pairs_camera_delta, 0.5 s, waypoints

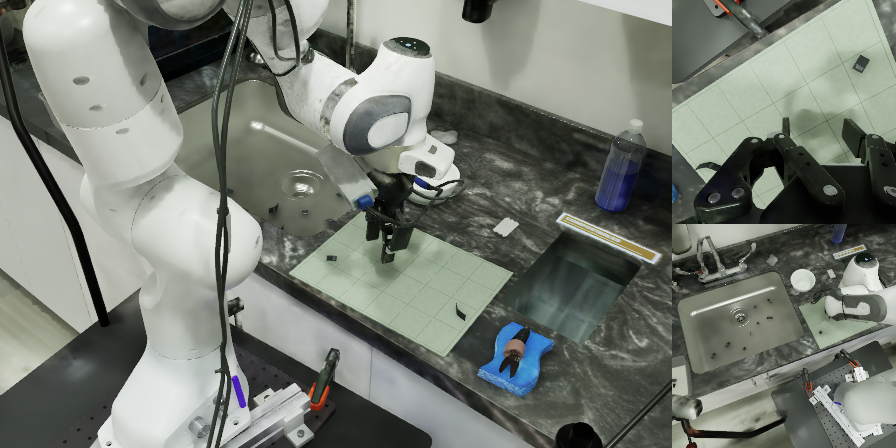R 71 37 1177, -8 79 60, -37 -58 72, 57. Camera 830, 1 -78 -63

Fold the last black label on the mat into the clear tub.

position x=+122 y=+71 z=-62 rotation rx=+1.7 ry=+5.6 rz=-1.0 grip=-1
